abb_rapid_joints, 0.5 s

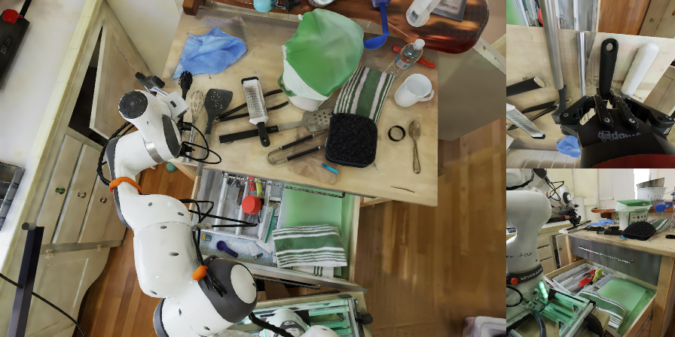R joints 52 51 -38 -73 24 126 27, 724 320 26, 22 -5 -97, 21 98 0, 23. Camera 342 88 914, 23 -2 -97, -9 -100 0
MoveAbsJ [51.6,51.1,-38.4,-72.9,24.4,125.7,26.6], vmax, fine, tool0;
g_MoveTo 23.0;

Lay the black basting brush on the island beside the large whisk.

MoveAbsJ [50.2,50.9,-37.1,-72.0,25.9,125.0,24.7], vmax, fine, tool0;
g_MoveTo 0.0;
